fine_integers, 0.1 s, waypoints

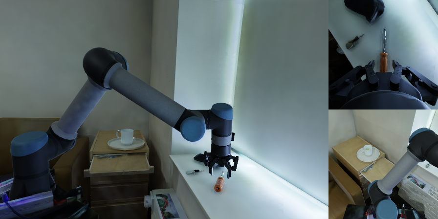R 504 -545 131, 25 7 -96, 27 -96 0, 58. Camera -284 -845 508, 79 60 -14, 61 -79 2
50377,-54482,13098,-30459,-4187,-4087,5793

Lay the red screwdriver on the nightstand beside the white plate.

50797,-54604,10075,-30616,-3796,-4096,5763
